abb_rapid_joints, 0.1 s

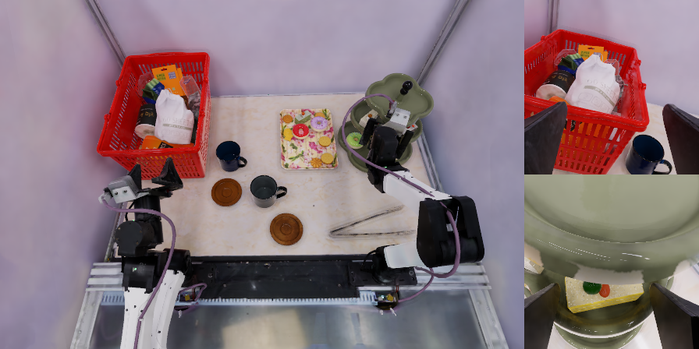R joints 6 79 38 25 33 8, 407 -349 173, 86 -45 -25, -46 -89 1, 81. L joints -5 5 27 -3 -14 -10, 206 323 345, 94 15 31, 7 -97 25, 86. Camera -170 27 954, 49 3 -87, 0 -100 -4
T_ROB_R: MoveAbsJ [5.9,79.1,38.5,25.0,32.8,8.5], vmax, fine, tool0;
T_ROB_R: g_MoveTo 81.0;
T_ROB_L: MoveAbsJ [-5.5,4.6,27.3,-2.8,-13.7,-10.3], vmax, fine, tool0;
T_ROB_L: g_MoveTo 86.2;

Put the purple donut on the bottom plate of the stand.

T_ROB_R: MoveAbsJ [6.2,78.8,38.8,23.9,33.6,8.9], vmax, fine, tool0;
T_ROB_R: g_MoveTo 81.8;
